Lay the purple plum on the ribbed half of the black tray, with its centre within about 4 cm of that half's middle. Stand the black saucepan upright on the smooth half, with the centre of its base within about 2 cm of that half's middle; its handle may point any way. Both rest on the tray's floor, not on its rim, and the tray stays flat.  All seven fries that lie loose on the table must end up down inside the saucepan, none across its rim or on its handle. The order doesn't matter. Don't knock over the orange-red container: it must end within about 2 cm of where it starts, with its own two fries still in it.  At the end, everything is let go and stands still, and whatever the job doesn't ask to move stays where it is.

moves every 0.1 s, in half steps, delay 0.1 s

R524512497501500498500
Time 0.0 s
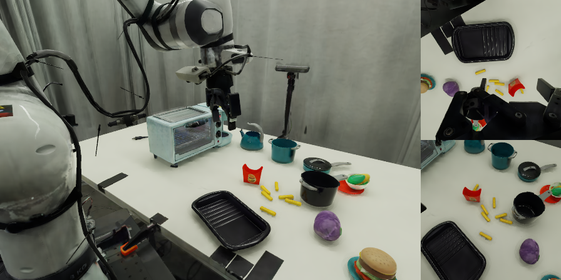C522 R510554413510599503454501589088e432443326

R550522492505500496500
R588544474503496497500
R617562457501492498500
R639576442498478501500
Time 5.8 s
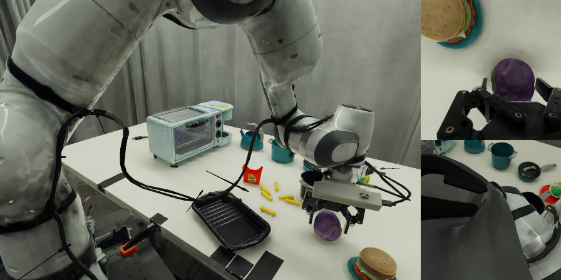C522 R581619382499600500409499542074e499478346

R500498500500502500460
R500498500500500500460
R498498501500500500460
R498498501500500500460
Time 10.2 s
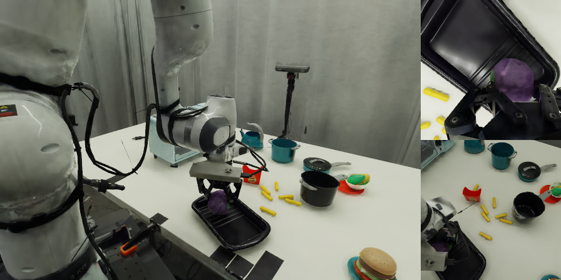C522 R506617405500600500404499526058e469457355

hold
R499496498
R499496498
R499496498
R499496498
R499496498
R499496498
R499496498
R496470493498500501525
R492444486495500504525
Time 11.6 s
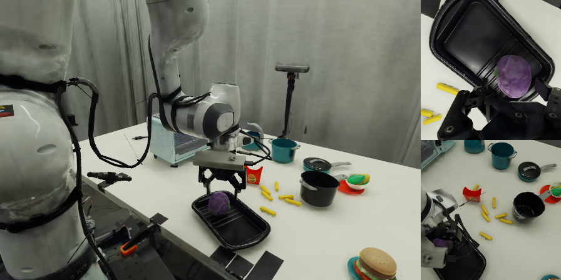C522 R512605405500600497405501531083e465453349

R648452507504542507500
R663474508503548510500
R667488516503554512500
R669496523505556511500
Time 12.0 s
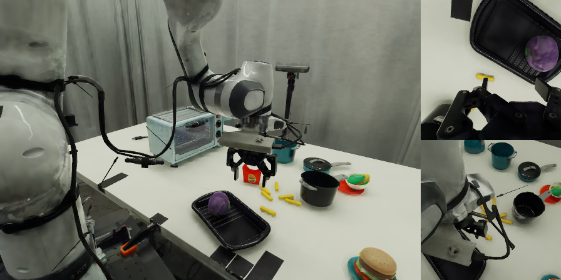C522 R532595403500600499413501549083e466453346

R672502531505558511500
R672502533505558511500
R675502534507558510500
R677502536507558510500
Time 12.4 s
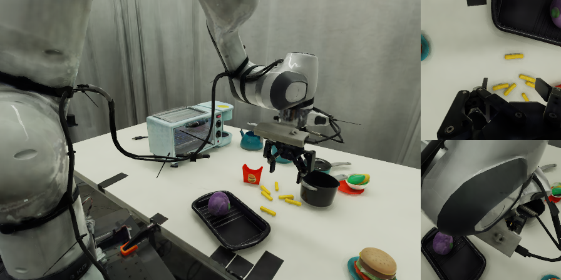C522 R561590404499600500434499575083e478460349

R677506534507552508500
R675510534509548508500
R649532538508532506500
R626550538510520505500
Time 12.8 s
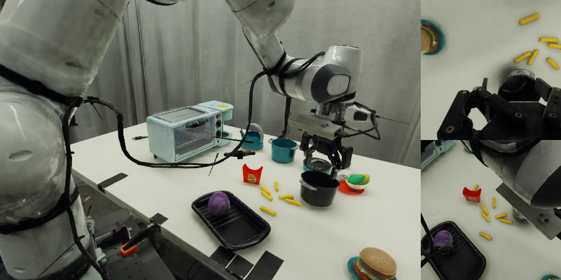C522 R583587405499600502452498588083e488470352

R579554535508510506500
R544546531508504506500
R520532525506502507500
R509518522506502507500
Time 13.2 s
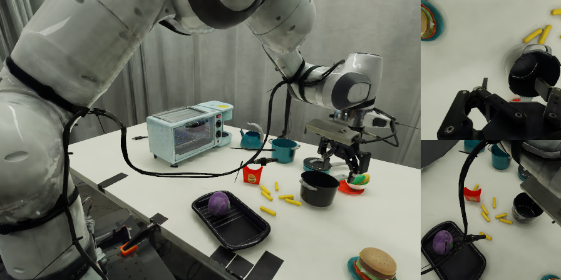C522 R596592407500600503457497590083e496480355

R504512520506502507500
R501512516508502506500
R500514515506500505500
R498514509506498505500
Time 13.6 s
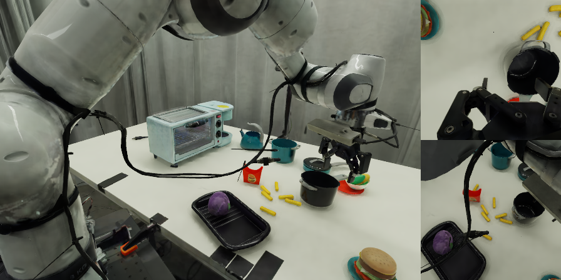C522 R596593409498600505459495591083e498482355

R499508504
R499502502
hold
R499496498
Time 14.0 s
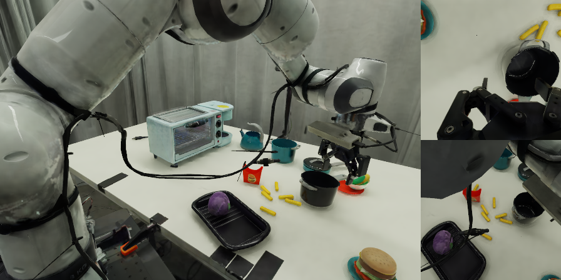C522 R596594410497600506459493591083e498484355

R498496499
hold
hold
hold
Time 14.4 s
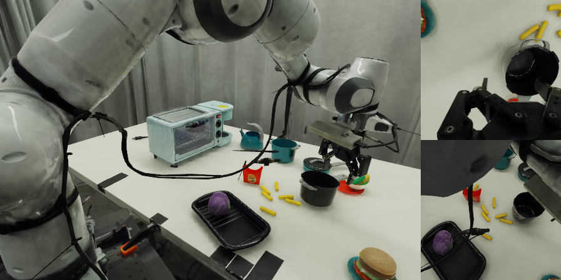C522 R596594410497600506458493590083e499484355

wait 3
R500522500499500498460
R504544505501502496460
R504564505501502496460
R506578505501502496462
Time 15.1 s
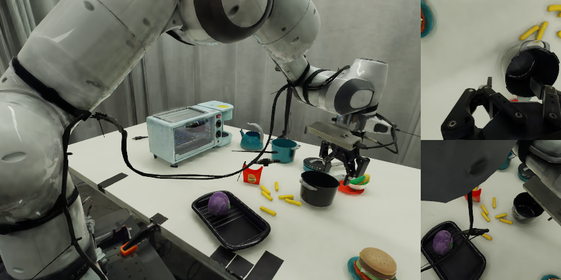C522 R596597410496600506458493590060e499485355

R501574504499500496472
R500562500499500498482
R502538501499500498491
R507520504
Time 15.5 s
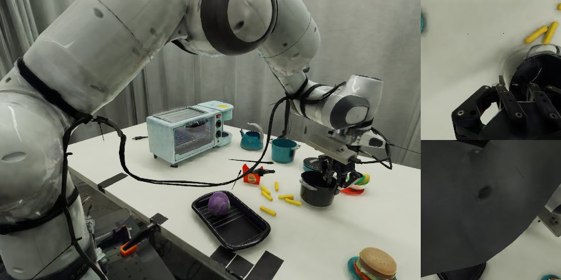C522 R594606409495600505458493590032e501488356

R512508505
R512506507500500494500
R512506507500500494500
R512506507500500494500
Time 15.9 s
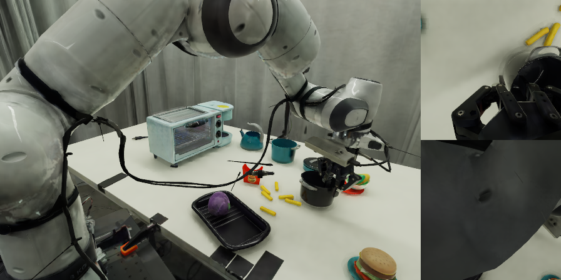C522 R594606409495600505458493590032e501489356

R510506505
R507508502
R504508501
R502506499
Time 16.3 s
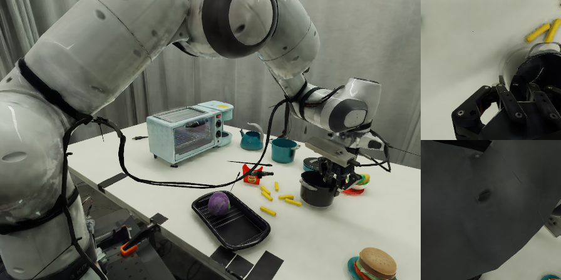C522 R595607410497600506458493590032e501489357

hold
R503498497
R503498495
R503498495
R503498495
R503498495
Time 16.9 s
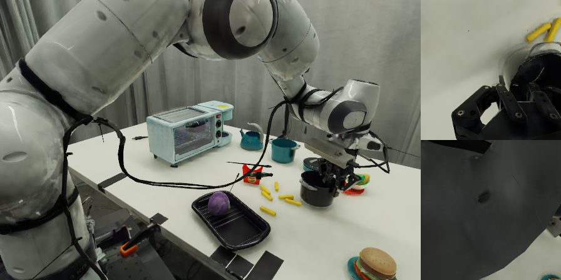C522 R595607410497600506458493590032e501490357

R501498498
hold
hold
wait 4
R499498498501502502468
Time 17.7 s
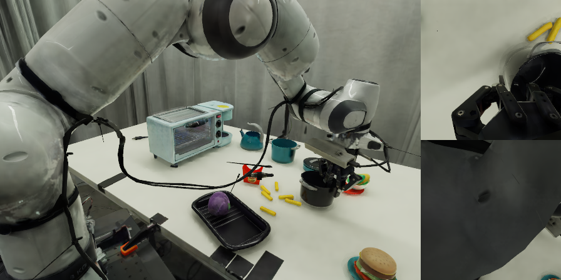C522 R596607410497600506458494590032e501490357

R499498498501502502468
R498498501501500502472
R498500501501500502481
R498500499501500502491
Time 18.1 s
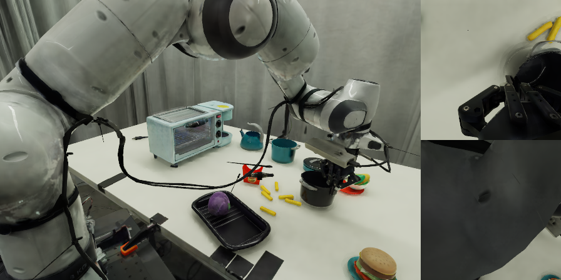C522 R596607410497600506458494591007e501490357

R496500499501500502495
R478478490499500502495
R461456482499500504495
R419438459499504504495
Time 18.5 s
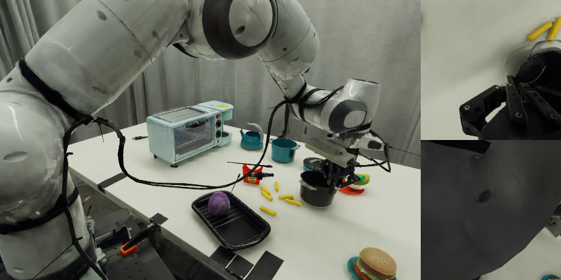C522 R595607409497600505458494591005e500487356

R379426437499508504495
R342430417499516502495
R320440405500522500495
R306454399501526498495
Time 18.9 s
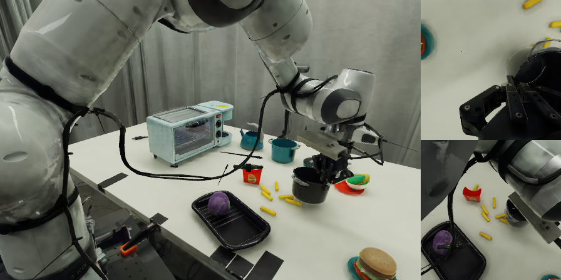C522 R582599402495600504463494593005e492474352

R298464395501528498495
R297470397503528497495
R297472399503528497495
R310474406507530494495
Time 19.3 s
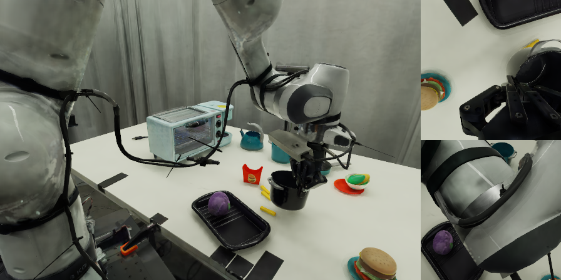C522 R557597388494600503476496597005e477459345

R322476411507530490495
R341486421509526487495
R356496430509520487495
R377512442509514489495
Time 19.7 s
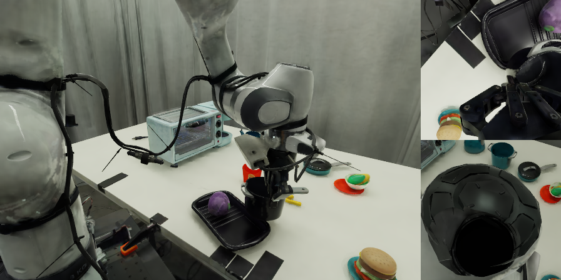C522 R535596377498600505488495599005e464450338

R396524449508510491495
R425532464507506494495
R448538473505502494495
R465538481
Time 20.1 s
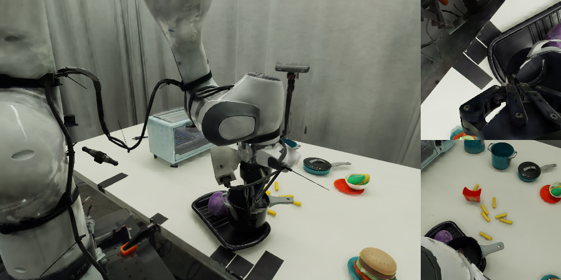C522 R526600373501600507493493599005e459447336

R468544482
R463542480497496503495
R457540475494494508495
R455536476494494508495
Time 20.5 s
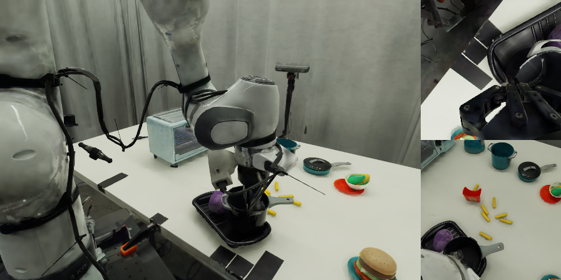C522 R524602372502600508493492599005e460448337

R465530479495496506495
R479514485
R489504491
R491500492
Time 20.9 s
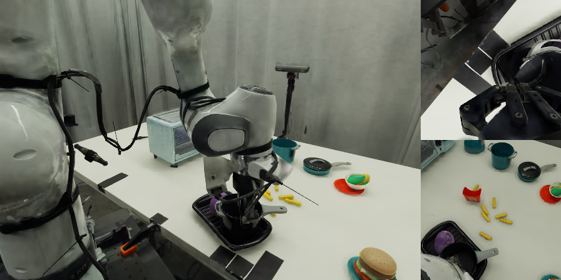C522 R521606371498600506493494600004e461449338

R491500492
R491500492
R494498493
R496496495
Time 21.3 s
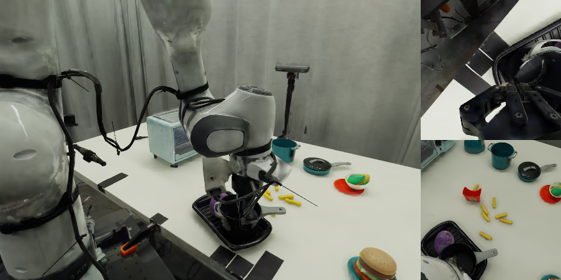C522 R520606370498600506493494600004e461449338

R497496497
R497496497
R499496498
R500496500
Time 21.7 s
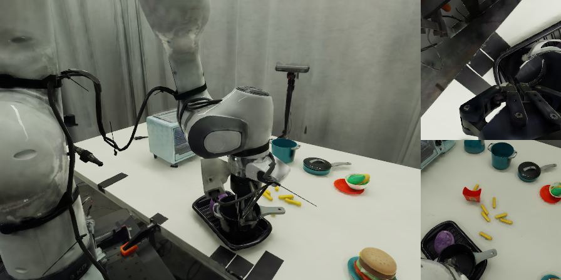C522 R520606370499600506492494599004e461448338

R502496501
R502496501
hold
hold
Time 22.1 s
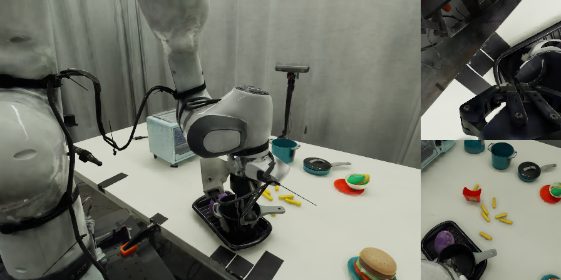C522 R520606370499600506492494599004e460448337

hold
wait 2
R494472495499500502525
R488442493497500505525
R504410520495512506523
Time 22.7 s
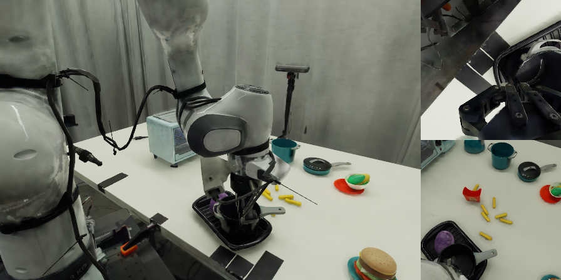C522 R520604370499600506491494599011e459448337

R522388548495528504514
R558408598494554502505
R588442635494572500500
R608496662494586500500
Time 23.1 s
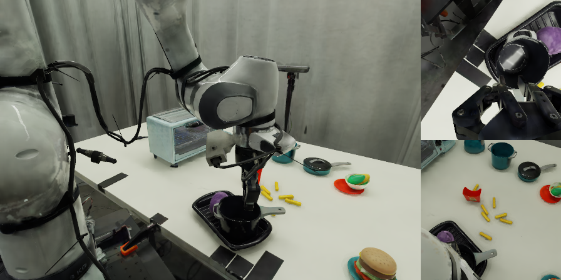C522 R526588379502600506511494599030e453446334

R622544675494592502500
R606608648493588506500
R587656618493584510500
R562676576493560510500
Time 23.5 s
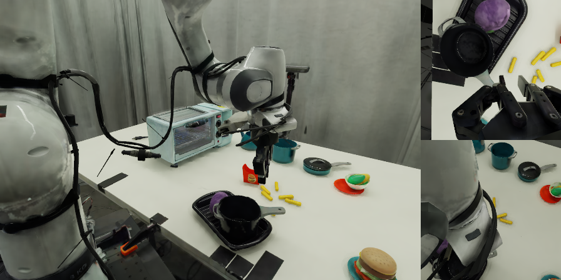C522 R539592401504600505552494585030e464452344

R547672547493538506500
R535644525495522504500
R526614517496512501500
R516582512495508504500
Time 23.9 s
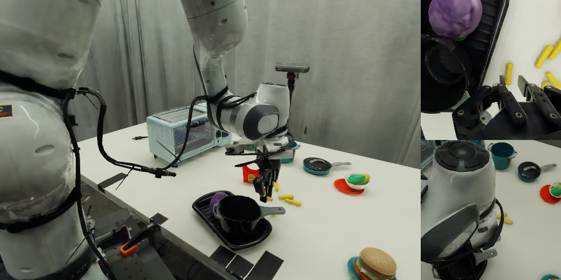C522 R543611405502600503563497578030e477462355

R507562508495506504500
R504544507495506504500
R504532507497506503500
R505526509496504501500
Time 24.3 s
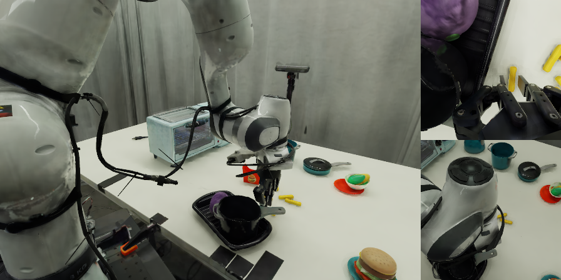C522 R543617405500600501564499577030e481466358

R505524509
R505524509
R504524507
R506522505
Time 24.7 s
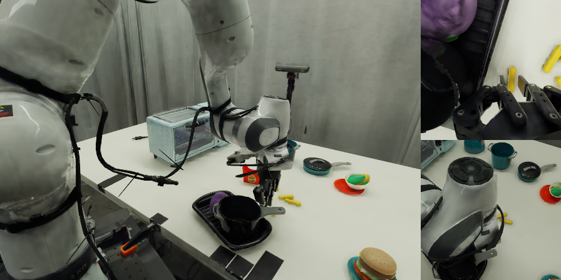C522 R543618405501600501564499577030e481467358

R505516503
R502508501
hold
hold
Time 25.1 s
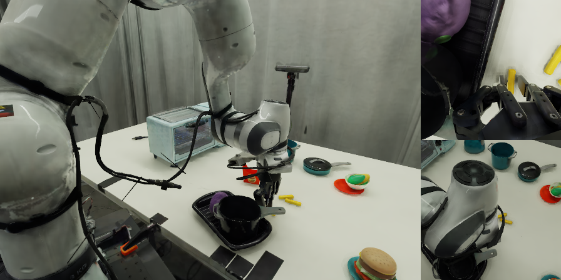C522 R544621406500600500565500576030e483469360

R498494499
R497494497
R497496497
R497496497
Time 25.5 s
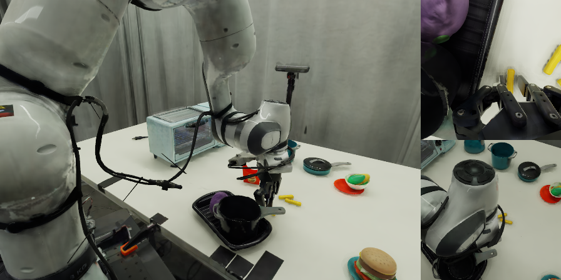C522 R544621406500600500565500576030e483469360

R498496499
R498494499
R498494499
R498494499
R498496499500500500470
R498496499500500500470
R498498499500500500474
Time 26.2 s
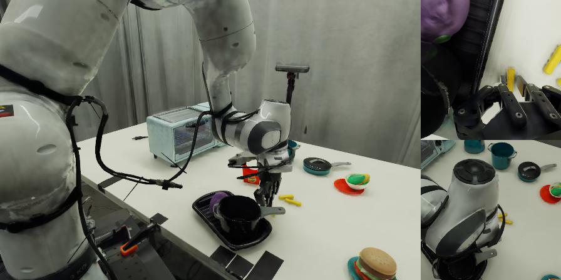C522 R544620406500600500565500576021e482469360

R498500499500500500483
R498500499500500500492
R494510495
R494510495
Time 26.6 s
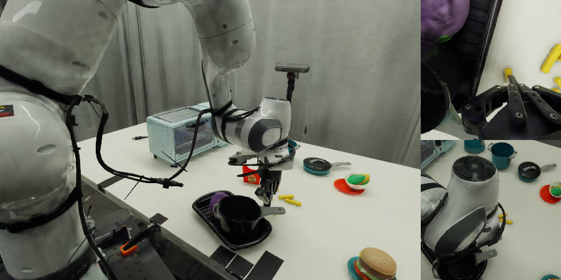C522 R544619406500600499565500576000e482468359

R500508500
R500508500
R500508500
R500508500
R500506500
R500506500
R500506500
R495482497501500502500
R490458493497500505500
R489412491
R487366491
R464340469
